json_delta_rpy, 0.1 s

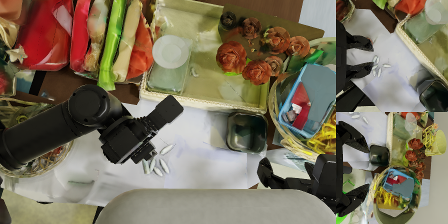R 272 -221 182, 57 10 -81, 16 -99 -1, 92. L 224 126 111, 10 -5 -99, -57 -82 -1, 33. Camera 161 43 955, 19 5 -98, 27 -96 0

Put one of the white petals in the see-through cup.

{"left": {"position": {"x": -0.9, "y": -0.8, "z": -1.6}, "rotation": {"roll": 0.5, "pitch": 0.9, "yaw": -0.6}, "grip": 0.34}}
